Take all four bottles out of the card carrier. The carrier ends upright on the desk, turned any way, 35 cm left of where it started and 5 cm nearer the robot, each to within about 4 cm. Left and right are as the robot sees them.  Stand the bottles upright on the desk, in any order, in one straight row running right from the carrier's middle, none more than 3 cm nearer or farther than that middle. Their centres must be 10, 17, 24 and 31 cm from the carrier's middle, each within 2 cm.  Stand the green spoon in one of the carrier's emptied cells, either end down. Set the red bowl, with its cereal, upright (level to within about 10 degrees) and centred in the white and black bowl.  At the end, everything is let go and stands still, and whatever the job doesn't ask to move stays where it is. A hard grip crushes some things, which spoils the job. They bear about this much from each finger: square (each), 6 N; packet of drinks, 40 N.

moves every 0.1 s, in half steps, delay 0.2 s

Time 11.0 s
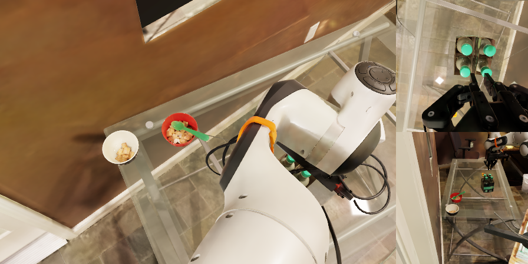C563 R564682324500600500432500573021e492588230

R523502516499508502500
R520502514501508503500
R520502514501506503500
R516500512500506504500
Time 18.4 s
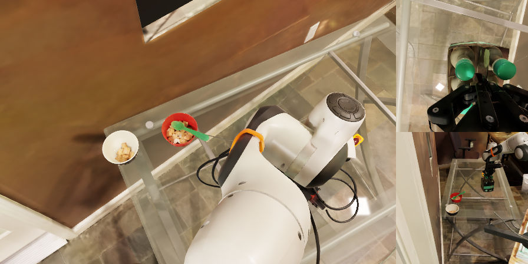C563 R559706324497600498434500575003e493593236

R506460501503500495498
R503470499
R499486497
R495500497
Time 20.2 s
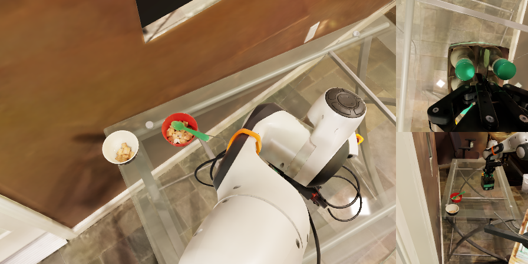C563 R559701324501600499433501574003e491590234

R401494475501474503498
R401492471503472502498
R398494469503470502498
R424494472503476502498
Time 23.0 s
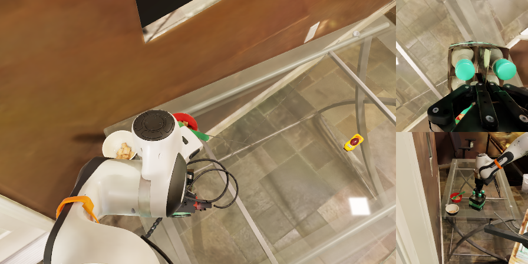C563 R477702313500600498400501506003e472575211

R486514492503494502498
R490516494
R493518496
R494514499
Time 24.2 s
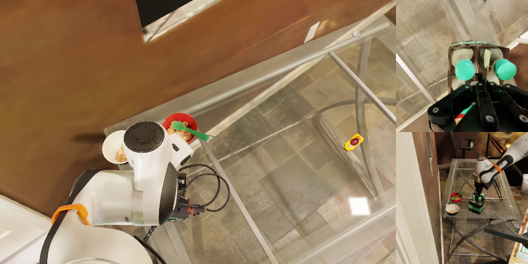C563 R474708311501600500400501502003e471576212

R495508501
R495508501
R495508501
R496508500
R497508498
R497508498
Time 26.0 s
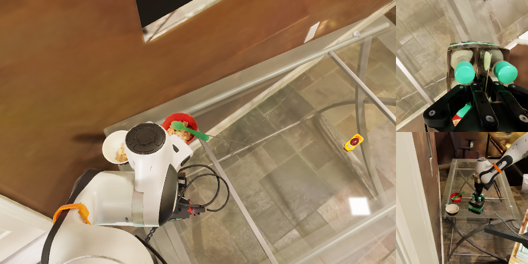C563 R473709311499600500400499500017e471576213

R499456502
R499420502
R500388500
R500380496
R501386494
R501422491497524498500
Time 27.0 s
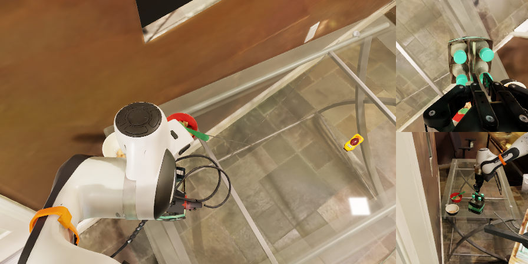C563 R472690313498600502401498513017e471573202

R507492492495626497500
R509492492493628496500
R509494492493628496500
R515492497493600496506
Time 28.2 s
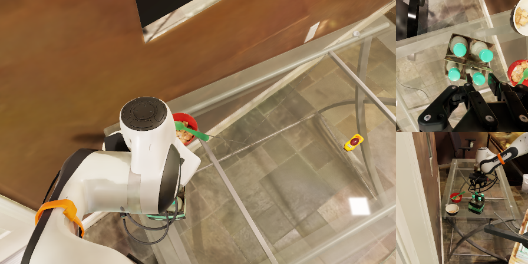C563 R475690315497600503480497598039e471574204

R522496515492520493500
R523496513492520493505
R523494513491520495505
R523494513494520494500
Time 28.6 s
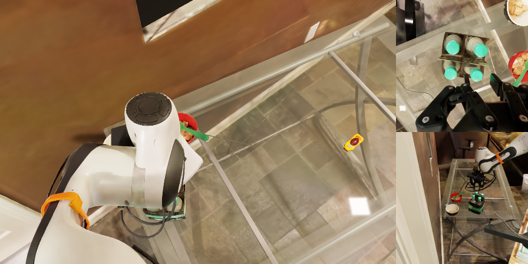C563 R477690318498600503491497600043e472574206

R520494509494516494500
R518496506494510494500
R514496504494508494500
R515496502494506494500
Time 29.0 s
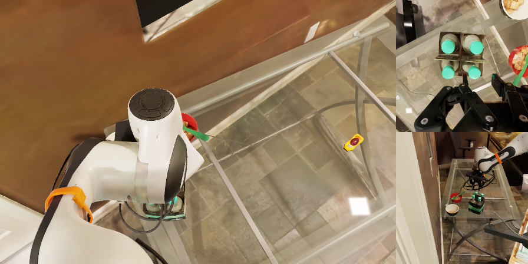C563 R478690319498600502497497600047e472574208

R513494501494506494500
R513494501494504494500
R510494503496504495500
R505498503
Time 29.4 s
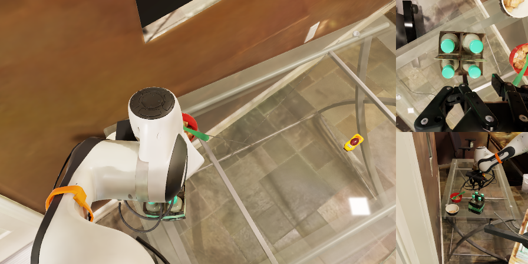C563 R479690319499600502499498600047e472575208

hold
hold
hold
hold
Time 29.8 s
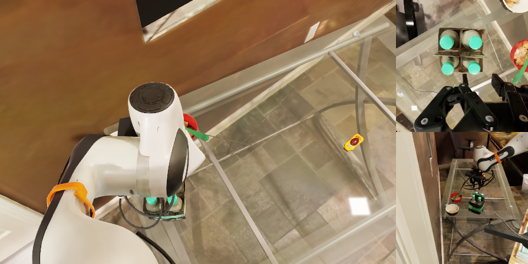C563 R480689319500600500501500600047e472575209

hold
hold
hold
hold
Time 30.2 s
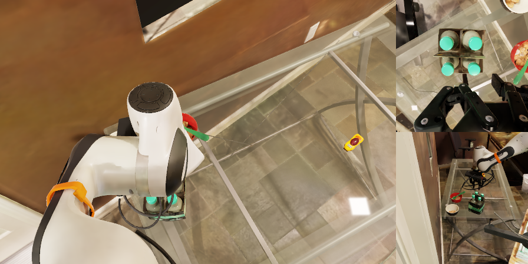C563 R480689319500600500500500600047e472575209

hold
R501512498
R501526498
R499542497
R499552497
R498546499
R500544500
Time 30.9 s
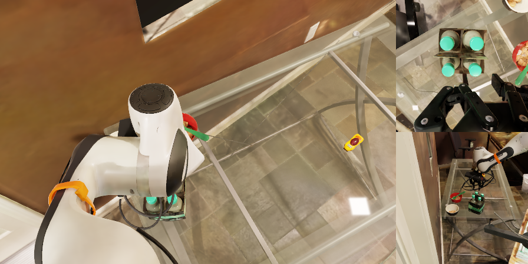C563 R480692319500600499500501600047e472575210

R500538500
R500536500
R500528500
R498526499
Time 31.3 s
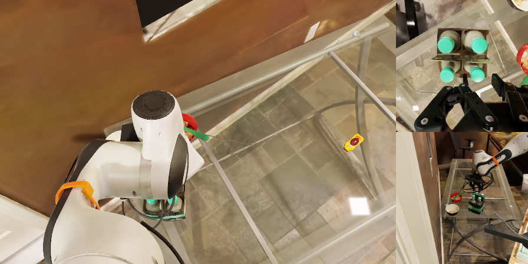C563 R480697319500600498500502600047e472576213

R498524499
R498526499
R499528497
R499528497
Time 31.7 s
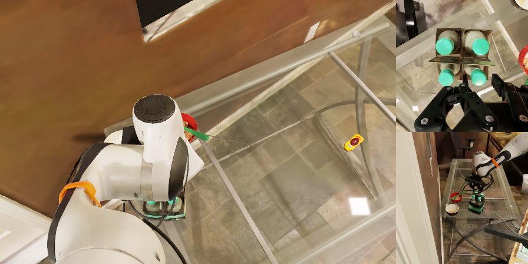C563 R480700319500600498500502600047e472577215

R501522498
R500514500
R500510500
R500508500
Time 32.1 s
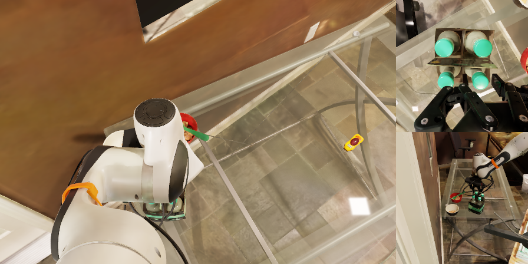C563 R480703319500600498500502600047e472577216

R500506500
R500506500
R499506497
R500504496
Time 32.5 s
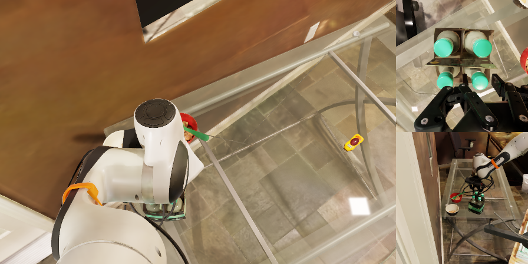C563 R480703319500600499500501600047e472577216

R500502496
hold
hold
R500496500
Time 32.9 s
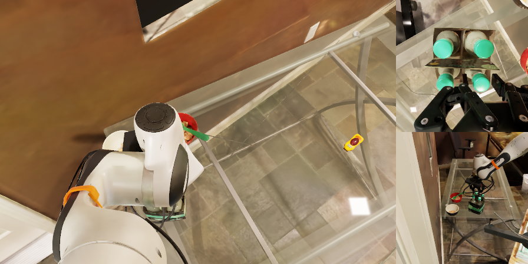C563 R480704319500600500500500600047e472577216

R500496500
R500496500
R500496500
R501496498
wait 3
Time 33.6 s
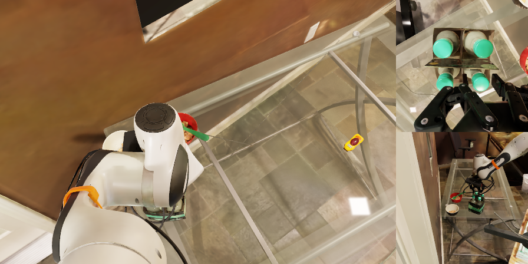C563 R480704319500600500500500600047e472577216

hold
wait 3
R498500499499498502460
R498500499499498502460
R498500499499498502460
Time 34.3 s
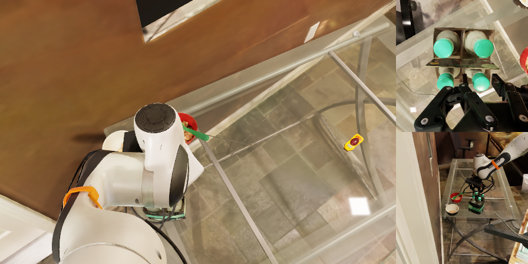C563 R480704319500600500500500600045e472577216

R498500499499498502467
R498500499499498502474
R498500499499498502474
R498500499499500502474
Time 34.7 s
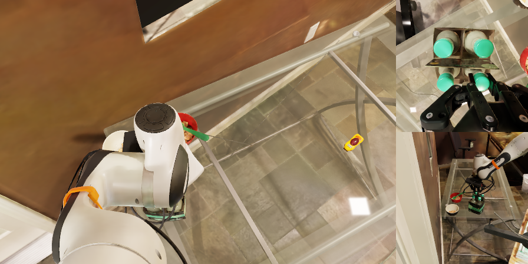C563 R480704319500600500500500600027e472577216

hold
hold
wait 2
R500474500
R503448499
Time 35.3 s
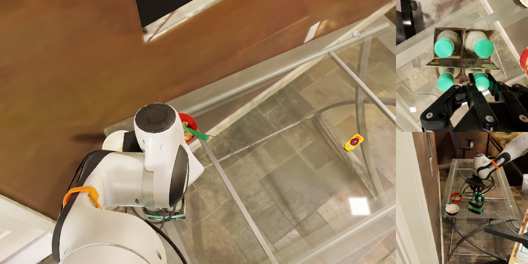C563 R480704319500600500500500600027e472577215

R505402503
R507364504
R504338505
R503328506
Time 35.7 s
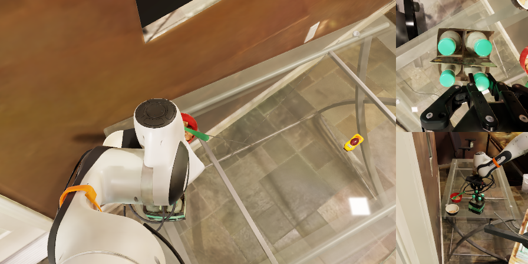C563 R480698318500600499500501600027e472576212

R513354505
R524384507
R553434505
R578472508
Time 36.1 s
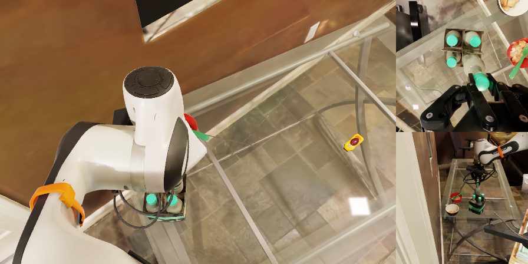C563 R481675317499600499500501600027e472573203

R580494509
R586510510
R585518512
R590526512
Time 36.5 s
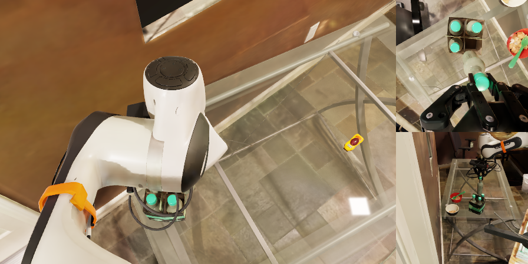C563 R490670315499600499500501600027e473573200

R571522518
R573528521
R576532525
R586540524506500497490
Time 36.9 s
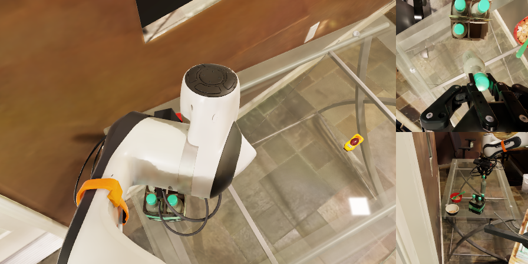C563 R502673313499600497500503600027e475573201

R571534525505500496490
R575536522
R578538522506500497490
R588540523506500497490
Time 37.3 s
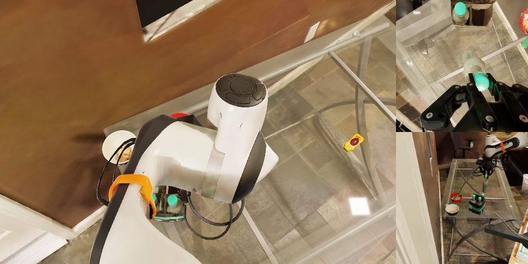C563 R512677312499600497500503600027e477574204

R574532524506500497490
R579534523
R583536525
R592538525505500496490
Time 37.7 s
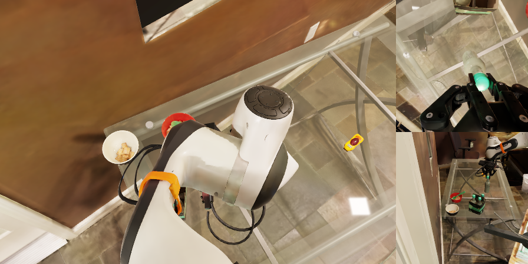C563 R522683311498600498500502600027e479575207

R579532527
R583534529
R585536528505500496490
R592538528505500496490
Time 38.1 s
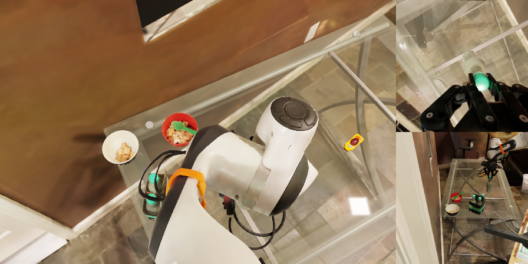C563 R532688309498600498500502600027e482576211

R576530528505502496490
R569534528503502495490
R559534529503500495490
R549530531503500495490
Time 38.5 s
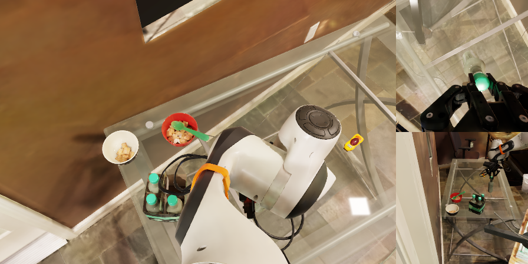C563 R542693309497600498500502600027e485579216

R543532529506500494490
R537532528506500494490
R531532527506500494490
R524524526503500495490
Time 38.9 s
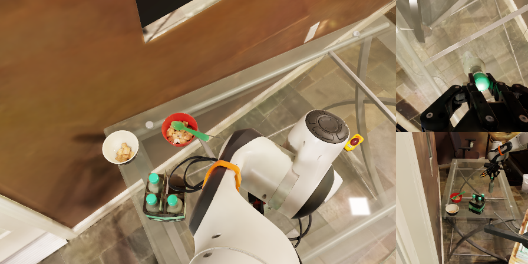C563 R546697309497600498500502600027e486580219

R523520525503500495490
R520520525503500495490
R520520525506500494490
R520522525506500494490
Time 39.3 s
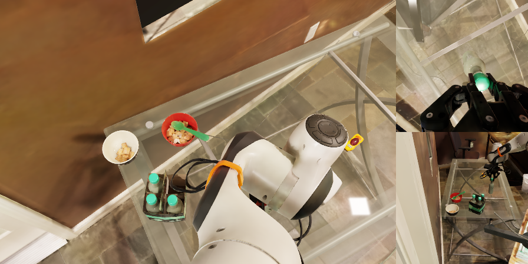C563 R547701309497600498500502600027e487582221

R518524524505500496490
R518520522503500495490
R518514522503500495490
R518508522504500493490
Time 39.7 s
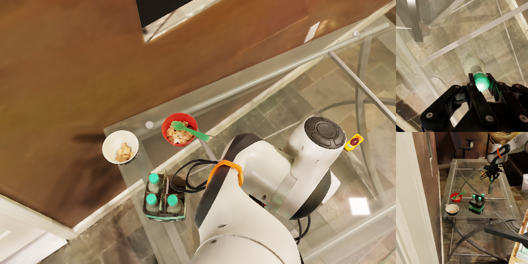C563 R548703309497600498500502600027e488582223

R518506522506500494490
R518506522506500494490
R518506522503500495490
R513506517
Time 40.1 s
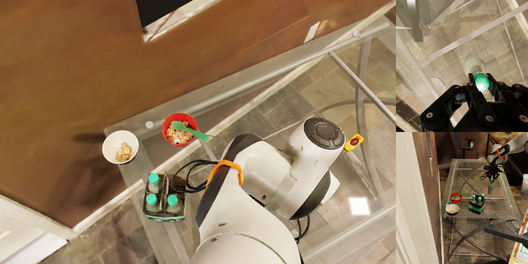C563 R548704310498600498500502600027e488583223

R511506513
R508506509
R506506506
R504506505
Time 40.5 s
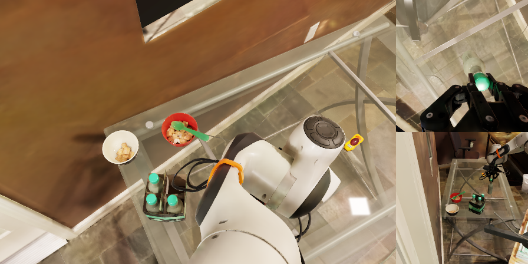C563 R549704312499600499500501600027e488583224

R503506502
R502506501
R501506498
R501506498
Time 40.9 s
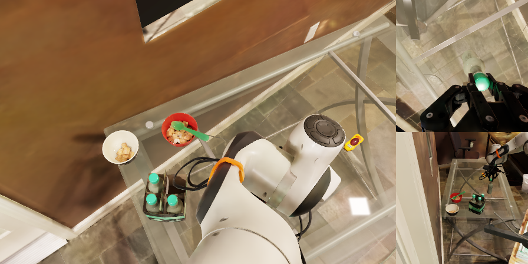C563 R550704312499600500500500600027e488583224

R501506498
R501506498500500500521
R501506498500500500521
R499506497500500500521
R499502497500500500512
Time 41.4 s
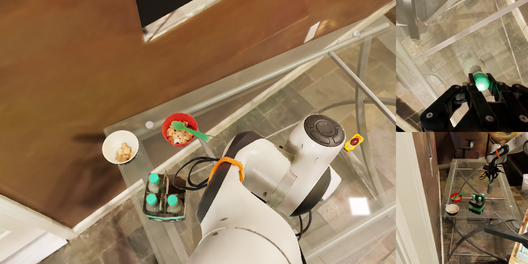C563 R550704313500600500500500600031e488584225

R498494496
R497488498
R497488498
R497488498
